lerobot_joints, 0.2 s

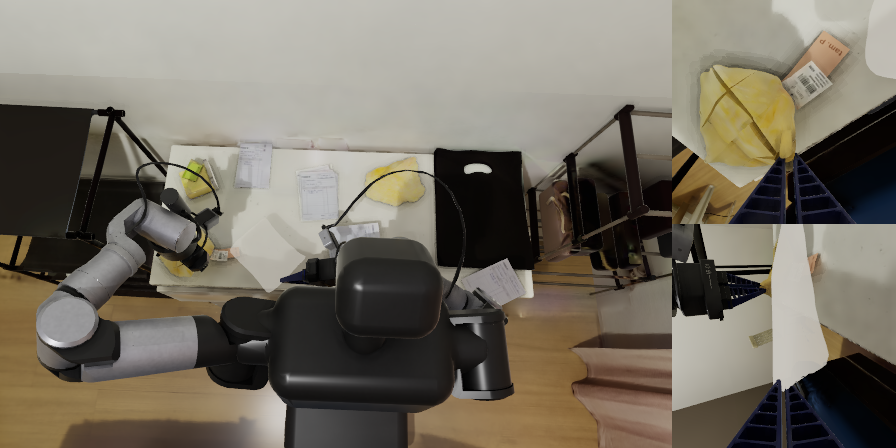R joints -22 -21 44 -138 -56 63 -21, 147 172 119, -2 94 -35, 0 -35 -94, 5. L joints -58 127 -67 -133 105 63 101, 195 404 76, -1 0 -100, -59 -81 0, 9. Camera -40 56 1189, 30 0 -96, 3 -100 1
{"right_j1.pos": -22.3, "right_j2.pos": -20.7, "right_j3.pos": 44.2, "right_j4.pos": -138.3, "right_j5.pos": -56.3, "right_j6.pos": 63.0, "right_j7.pos": -21.3, "right_grip.pos": 5, "left_j1.pos": -57.9, "left_j2.pos": 126.8, "left_j3.pos": -66.9, "left_j4.pos": -132.6, "left_j5.pos": 105.0, "left_j6.pos": 63.0, "left_j7.pos": 101.4, "left_grip.pos": 9}

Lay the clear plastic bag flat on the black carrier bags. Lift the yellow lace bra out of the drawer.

{"right_j1.pos": -21.2, "right_j2.pos": -23.8, "right_j3.pos": 42.0, "right_j4.pos": -138.5, "right_j5.pos": -61.4, "right_j6.pos": 61.2, "right_j7.pos": -24.6, "right_grip.pos": 0, "left_j1.pos": -58.0, "left_j2.pos": 127.0, "left_j3.pos": -66.9, "left_j4.pos": -132.6, "left_j5.pos": 104.8, "left_j6.pos": 63.0, "left_j7.pos": 101.2, "left_grip.pos": 0}
